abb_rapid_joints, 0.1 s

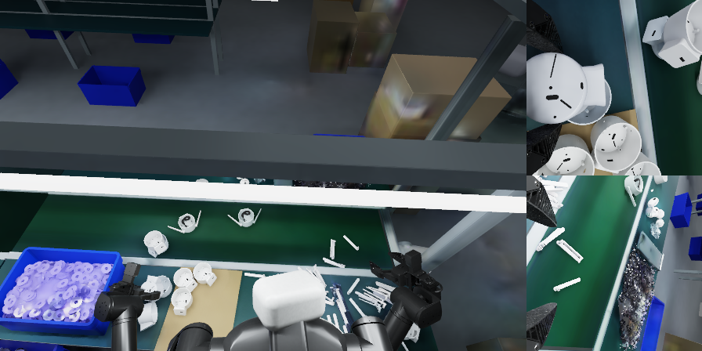R joints 3 -8 -47 -129 33 47 92, 380 -457 270, 76 28 -59, 36 -93 3, 92. L joints 20 39 31 -103 -6 58 -64, 321 539 89, 40 -20 -90, -29 -95 9, 83. Camera -71 73 1383, 63 -4 -77, -3 -100 2
T_ROB_R: MoveAbsJ [2.7,-8.3,-47.0,-128.6,32.7,46.9,92.3], vmax, fine, tool0;
T_ROB_R: g_MoveTo 92.4;
T_ROB_L: MoveAbsJ [19.7,38.9,31.0,-103.3,-6.0,57.7,-64.1], vmax, fine, tool0;
T_ROB_L: g_MoveTo 83.4;

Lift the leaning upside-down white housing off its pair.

T_ROB_R: MoveAbsJ [2.6,-8.1,-46.9,-128.7,32.4,47.3,92.7], vmax, fine, tool0;
T_ROB_R: g_MoveTo 52.9;
T_ROB_L: MoveAbsJ [19.9,38.9,31.3,-103.8,-5.9,58.1,-64.3], vmax, fine, tool0;
T_ROB_L: g_MoveTo 42.6;
